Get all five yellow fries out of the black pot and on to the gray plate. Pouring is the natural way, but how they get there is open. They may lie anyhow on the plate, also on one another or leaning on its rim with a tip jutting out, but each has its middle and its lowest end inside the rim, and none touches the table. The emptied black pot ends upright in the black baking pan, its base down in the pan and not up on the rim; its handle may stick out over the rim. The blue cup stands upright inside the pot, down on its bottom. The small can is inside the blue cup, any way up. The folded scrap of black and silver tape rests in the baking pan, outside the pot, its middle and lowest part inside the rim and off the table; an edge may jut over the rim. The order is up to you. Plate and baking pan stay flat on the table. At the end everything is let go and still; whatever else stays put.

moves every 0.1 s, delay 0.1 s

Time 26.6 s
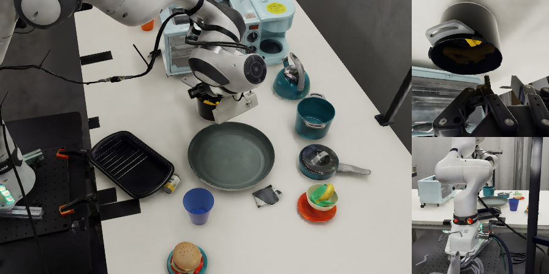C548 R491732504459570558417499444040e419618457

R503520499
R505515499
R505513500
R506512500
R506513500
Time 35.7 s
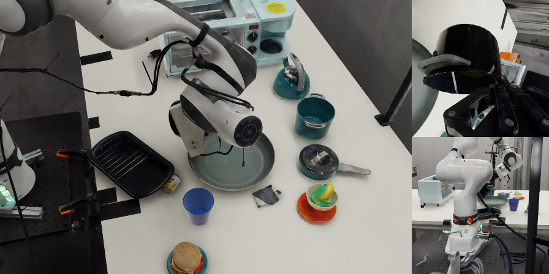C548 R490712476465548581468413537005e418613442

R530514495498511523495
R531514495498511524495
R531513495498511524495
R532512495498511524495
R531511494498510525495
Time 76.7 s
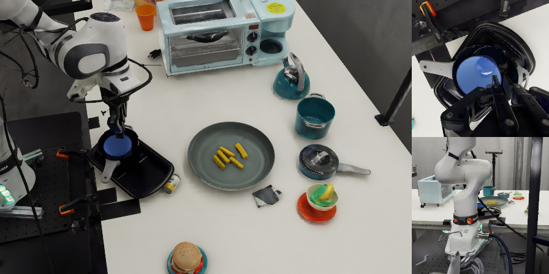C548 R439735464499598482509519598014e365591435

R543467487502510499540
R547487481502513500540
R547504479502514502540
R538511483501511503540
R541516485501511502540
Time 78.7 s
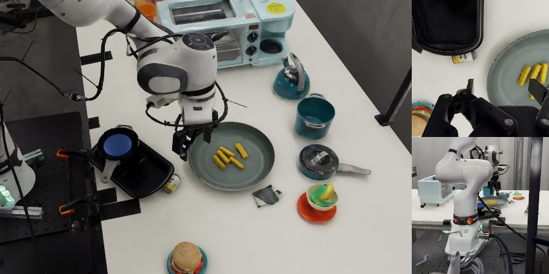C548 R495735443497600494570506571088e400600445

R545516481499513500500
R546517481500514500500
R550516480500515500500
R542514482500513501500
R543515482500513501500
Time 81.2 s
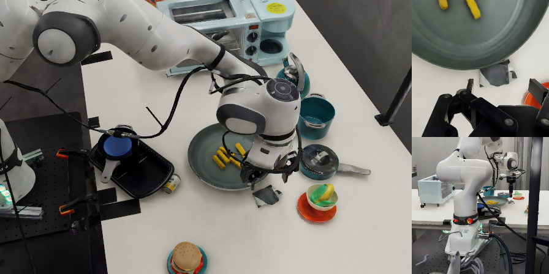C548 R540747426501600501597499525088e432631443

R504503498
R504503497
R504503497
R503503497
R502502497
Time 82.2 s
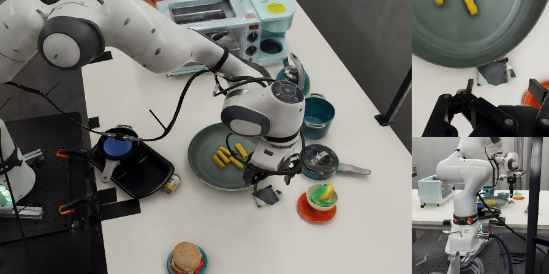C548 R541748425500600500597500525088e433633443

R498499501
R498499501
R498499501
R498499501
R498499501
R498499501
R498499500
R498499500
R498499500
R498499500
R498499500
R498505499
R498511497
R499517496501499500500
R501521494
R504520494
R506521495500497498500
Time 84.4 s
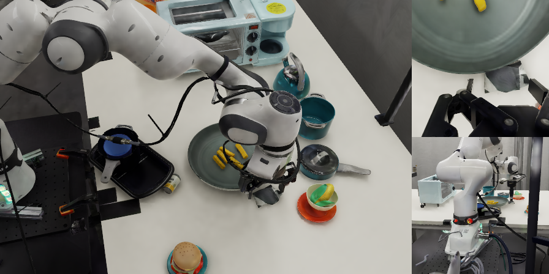C548 R538755423497600499597503523088e435636443

R512515499501497497500
R512514499501497496500
R513513499501497496500
R513511500501497496500
R512510500501497497500
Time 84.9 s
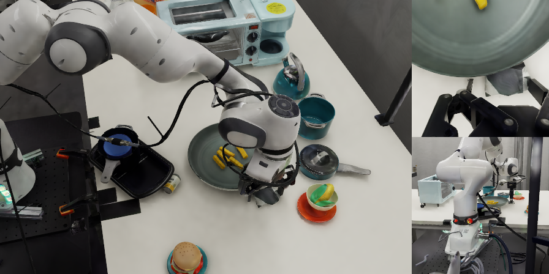C548 R538758423497600499597503523088e435637444

R512508500501497497500
R512507500501497497500
R512507499501497497500
R512507499501497497460
R511507499501497497460
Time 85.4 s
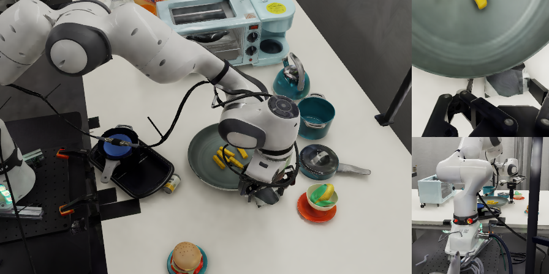C548 R538758424498600499597503524086e435637443

R508506499501498498460
R503505498501499499460
R499507497500500501460
R494509496499500502460
R490511495499500503460
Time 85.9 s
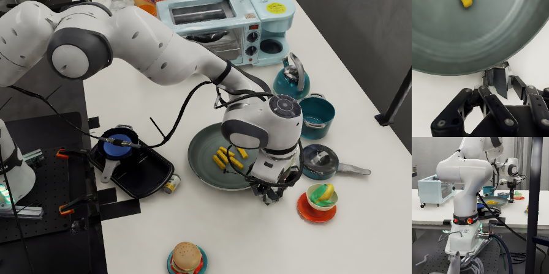C548 R544757424503600501596497526037e436639442

R488512495499500504463
R488513496499500503467
R489513496499500503468
R490513496499500503470
R490513496499500503471
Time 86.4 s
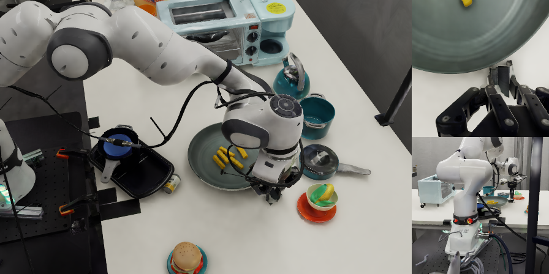C548 R543757424502600501596498526027e436638442

R490513496499500503472
R490513497499500503473
R490513497499501503473
R490513497
R490513497499501503490
R490513497499501503490
R490513497499501503490
R490513497499501503490
R490513497499501503490
R490513497499501503490
R490513497499501503490
R490513497499501503490
R490513497499501503490
R490513497499501503490
R490513497499501503490
R490510497499501503490
R490506497499501503490
R490495497499501503490
R490484497499501503490
R482462498499499503490
R474440500499498503490
R459439503498496503490
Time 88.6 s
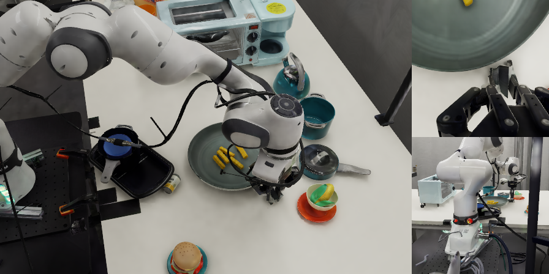C548 R543753424502600501596497527027e434635442

R444447507498494503490
R432461510499493503490
R437475509499494503490
R437483508498494502490
R436488507498493501490
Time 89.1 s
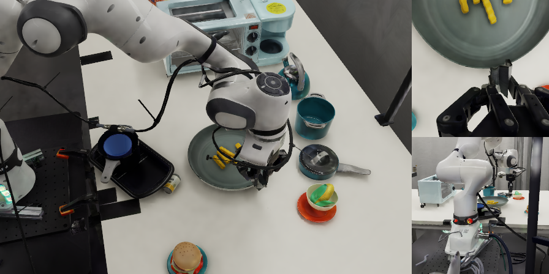C548 R531741426501600502594499533027e425621443

R433490507498491501490
R441490507498492501490
R439488507498492501490
R438488508498492500490
R434488509498491500490
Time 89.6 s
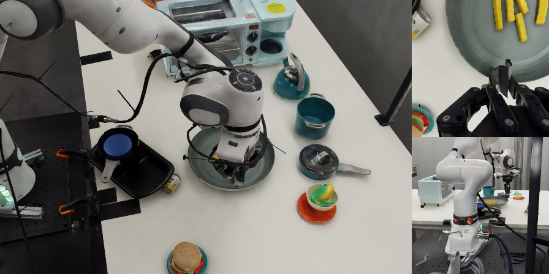C548 R516741428500600501591500542027e417612443

R441488508499492500490
R439488509499492500490
R438489508499491500490
R434490509499490500490
R441490508499492500490
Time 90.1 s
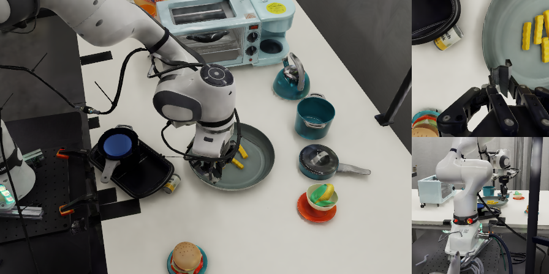C548 R500741431499600500586500551027e407604442

R440490509500492499490
R439490510500491499490
R434491510500490499490
R442492509500492500490
R441492510500492499490
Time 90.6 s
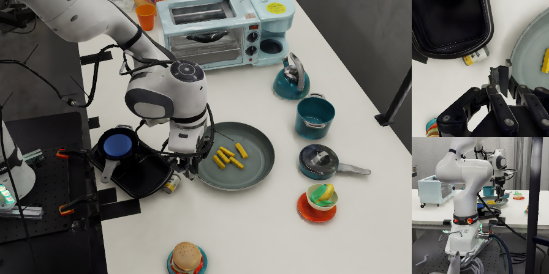C548 R486740433499600500581501558027e397599441

R440492511500491499490
R436493511500490499490
R442493511501492499490
R446495511501492499490
R451497510501493499490
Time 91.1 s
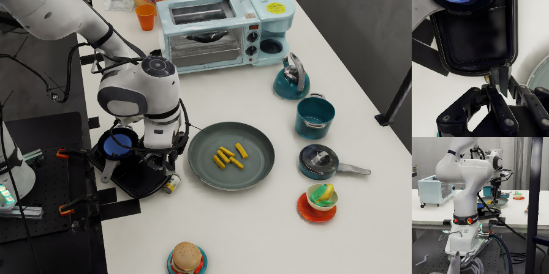C548 R470739436499600499575501566027e386594438

R454499509501493499490
R458500509501494499490
R463500509501495500490
R467499508501495500490
R474498508501496499490
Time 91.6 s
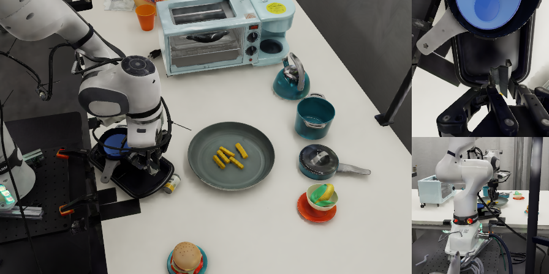C548 R461740437499600499572501570027e380592436

R478501507501496499490
R480504507501497499490
R480506506501496500490
R480508506501496500490
R481508506500497500490
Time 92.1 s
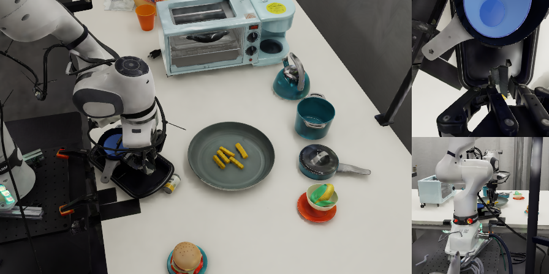C548 R459741438500600500570500572027e378592436

R483507506
R485506505
R486505505
R486504504
R486504504
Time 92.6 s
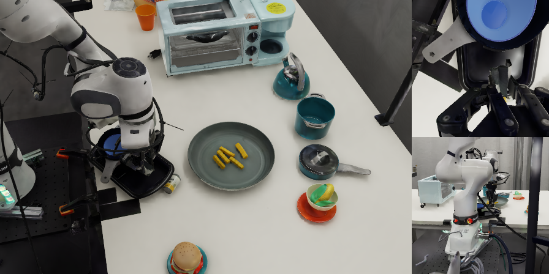C548 R458742438500600500569500572026e378592436

R486504504
R488503504
R491501502
R495498501
R498496501
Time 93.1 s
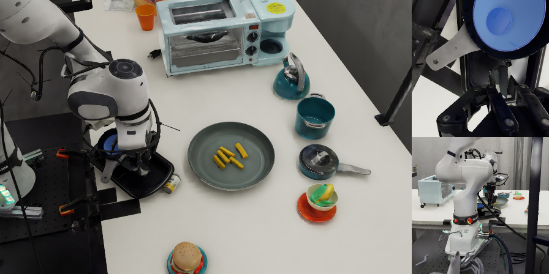C548 R455744439499600499567501574026e378592436

R500496501
R500496501
R500498501
hold
hold
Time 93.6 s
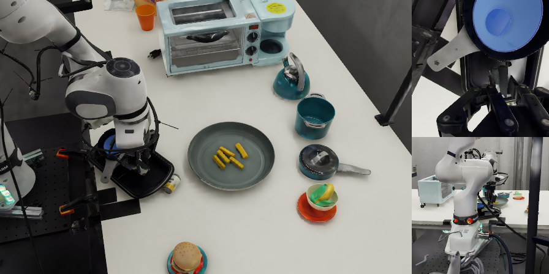C548 R455743439501600500568500573026e377592435

hold
R500501500500500501479
R500501500500500501488
hold
hold
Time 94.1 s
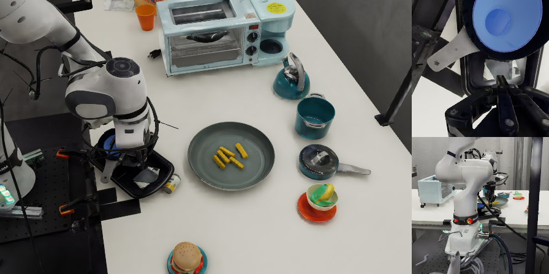C548 R455743439501600500568500573000e376592435

hold
hold
hold
hold
hold
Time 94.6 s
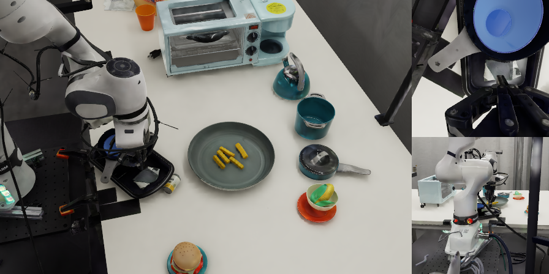C548 R454743439500600500568500573000e377592435

hold
hold
hold
hold
hold
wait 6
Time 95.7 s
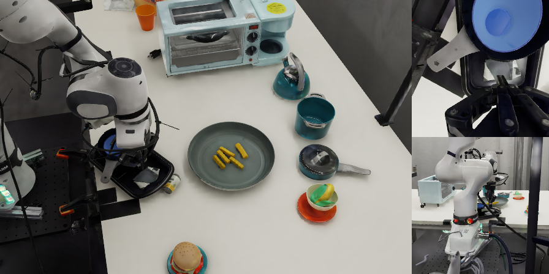C548 R455743439500600500569500573000e377592436

hold
R501503500500499500540
R502506501500499500540
R504511502500499500540
R506514502500500499540
R509518502500500499540
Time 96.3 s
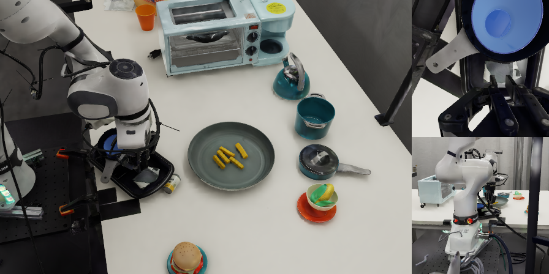C548 R454745440498600500569501573031e380593437

R511520502500499498540
R510523501500499498540
R508525500499499498539
R506526499499499498530
R505525499499499498521
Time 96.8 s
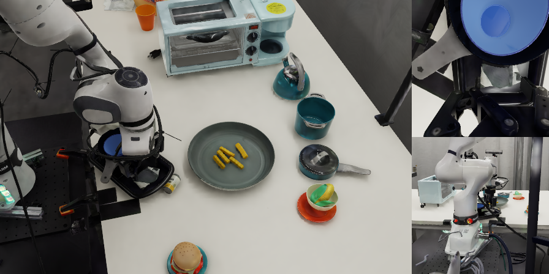C548 R456752441498600501569500573076e388595440

R505519498499499498512
R505516498
R505514497
R505511497
R504509496
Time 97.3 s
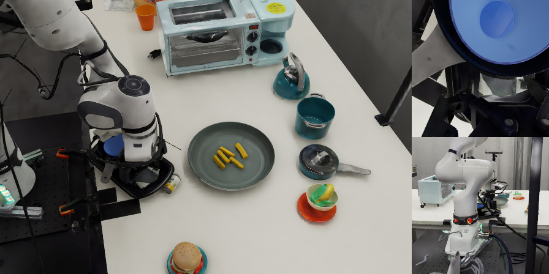C548 R456757441498600501568501573088e394598443

R504508495
R504506495
R504505495
R504503496
R504501496
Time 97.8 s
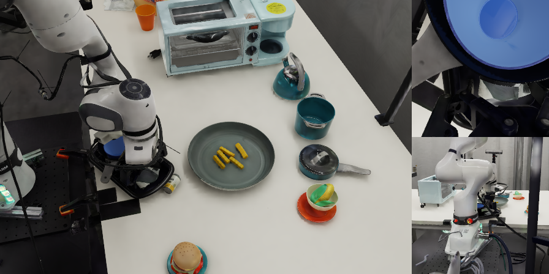C548 R456760441498600501568501573088e397599444

R504501496
R504501496
R504501496499500498460
R503500496500500498460
R500500500500500500500
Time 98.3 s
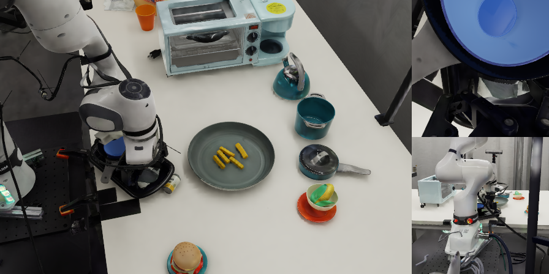C548 R457759441499600501568500573080e397599444

R500500500500500500511
R496507501500499501521
R495509501499499502528
R497507500499500501518
R500503499500500500509
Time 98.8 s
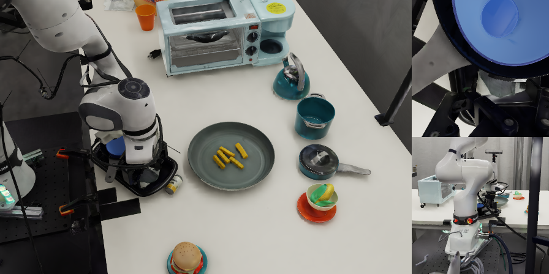C548 R457759441499600501568500573085e396599444

hold
hold
hold
hold
hold
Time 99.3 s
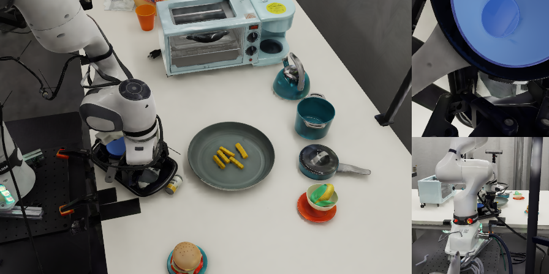C548 R458759441499600501569500573086e397599444

hold
hold
hold
hold
R499500500499499500494
R499501500498499500494
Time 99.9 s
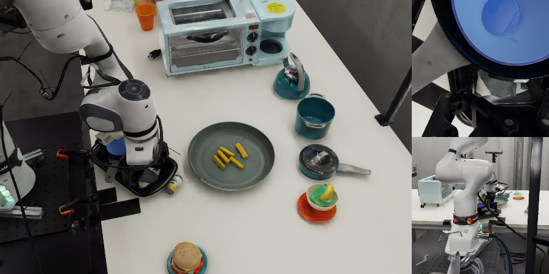C548 R458759441500600501568499573084e397599444

R499501500498499500491
R498502499498499501495
R497502499
R497504500
R497504500
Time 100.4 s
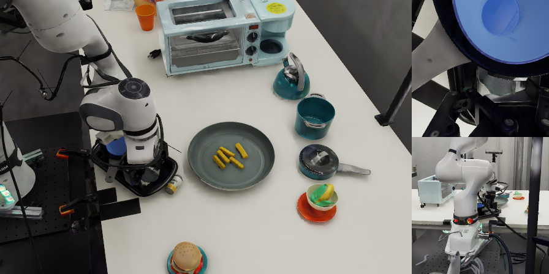C548 R458759441500600501567499574075e397599444

R497504500
R497504500
R497504500
R497504500
R497504500
R497503500500501501495
R497502500500501501495
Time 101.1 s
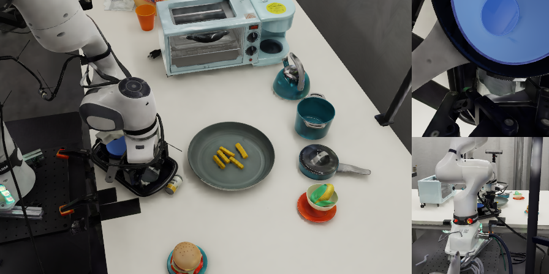C548 R458759441501600500567499574074e397599444

R496502499500501501490
R496500500500501502494
R496499500500500502488
R500500500500500500500
R500500500500500500504
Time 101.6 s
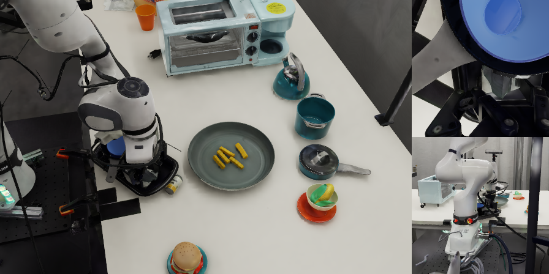C548 R458758440501600500567499574059e396598444

R499504502500500500507
R499504502
R501502502
R500502502
R500502502
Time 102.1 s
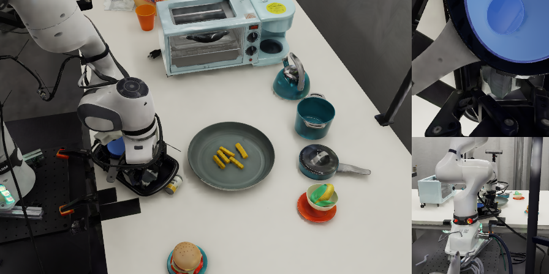C548 R458758440501600500567499574064e396598444

R500502502
R500498502
R500495502
R500489502
R500483502
R500479501501500500492
R499475502501501500492
R497476502502501501494
R496478502
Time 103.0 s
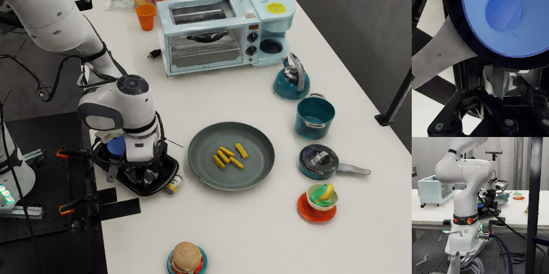C548 R459756439502600499567500574056e394597443

R495482502
R494486502
R494488502
R494489502
R495490502
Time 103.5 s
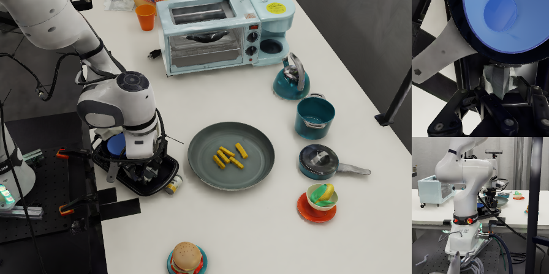C548 R459753440501600500567500574056e390596441

R497492501
R498495501
hold
hold
R501503500
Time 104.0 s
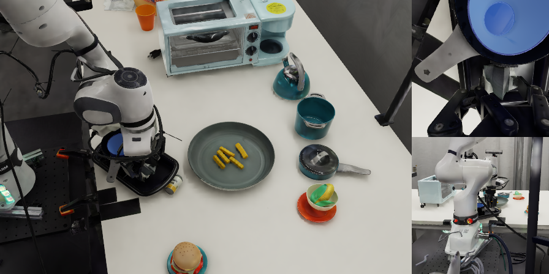C548 R458750440501600501568499574056e387595440

R501503499
R501503499
R501503499
R501503499
R502503499
R502503499
R502502499
R502502499
R503501500
R504500500
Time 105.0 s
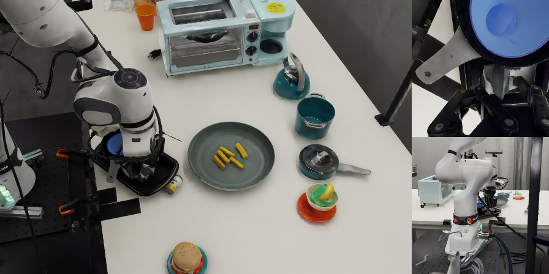C548 R457751440500600501568499574056e388595440

R504500500
R503500500
hold
hold
hold
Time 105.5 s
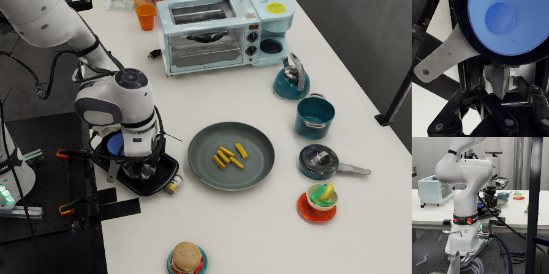C548 R458751440501600500568499574056e388595441

hold
R502503502500499500500
R503506503500498500500
R503508504
R503509505500496500500
R503510505500495500500
R503508504500496500500
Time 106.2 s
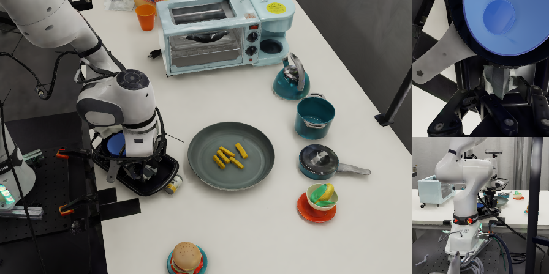C548 R459753441501600500567500574056e390596442

R503507504500496500500
R503506503501496500500
R503505503501497500500
R502503502
R502502501
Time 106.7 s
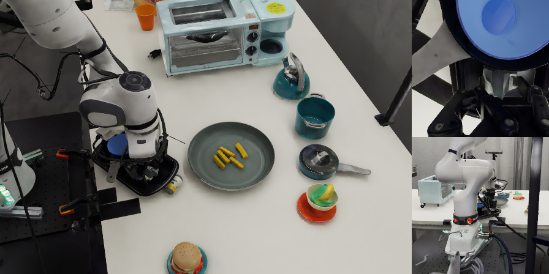C548 R459755442501600500565500576056e393597443

hold
R501500501501498500528
R500500501501498500528
R500500500501498500525
R500500499500499500516
